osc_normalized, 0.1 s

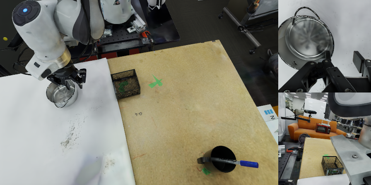R 408 -239 95, 2 0 -100, 10 99 0, 45. Camera 801 -56 717, -44 9 -89, 21 98 -1

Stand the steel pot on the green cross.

[-0.013, -0.015, -0.004, 0.001, 0.006, -0.012, 0.00]
